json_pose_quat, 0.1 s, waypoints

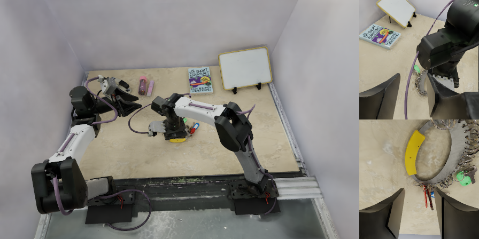R 270 -5 60, -1 2 -100, 98 21 0, 45. L 314 171 266, 37 -93 -4, -92 -38 10, 39. Camera -149 13 879, 52 -2 -86, -4 -100 -1
{"right": {"position": [0.270, -0.005, 0.060], "rotation": [0.008, -0.627, -0.779, -0.005], "gripper": 0.045}, "left": {"position": [0.314, 0.171, 0.266], "rotation": [0.415, 0.616, -0.374, 0.556], "gripper": 0.039}}

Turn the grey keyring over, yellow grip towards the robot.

{"right": {"position": [0.268, -0.010, 0.064], "rotation": [-0.002, -0.621, -0.784, 0.007]}, "left": {"position": [0.315, 0.171, 0.265], "rotation": [0.412, 0.619, -0.374, 0.555], "gripper": 0.040}}
